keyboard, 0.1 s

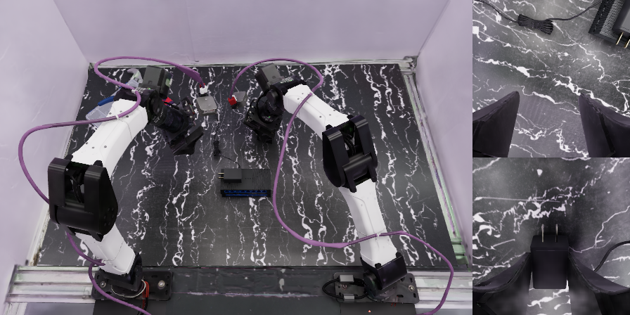R 60 936 620, -39 91 13, 33 0 94, 34. L -150 819 524, 52 83 20, 36 -1 -93, 61. Camera 959, -2 87 50, 100 3 0

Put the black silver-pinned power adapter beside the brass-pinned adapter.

R> r12 x34 L> r9
